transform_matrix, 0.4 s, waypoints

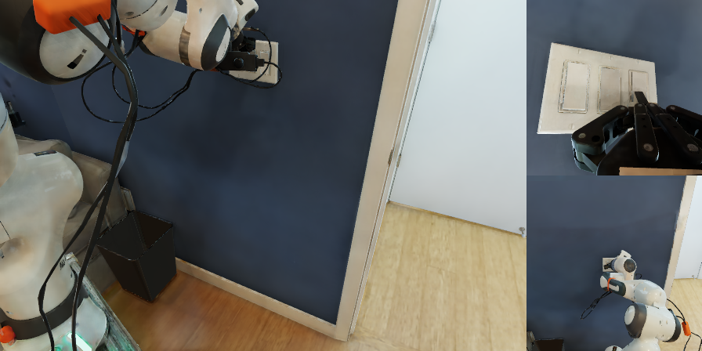R 653 180 416, 66 49 -57, -60 80 -1, 0. Camera 21 -540 636, 59 58 -55, 70 -72 -1
matrix: -0.453 -0.599 0.661 0.653 -0.344 0.801 0.490 0.180 -0.823 -0.005 -0.569 0.416; gripper: 0.000

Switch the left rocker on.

matrix: -0.456 -0.602 0.655 0.648 -0.348 0.798 0.492 0.187 -0.819 -0.004 -0.573 0.416
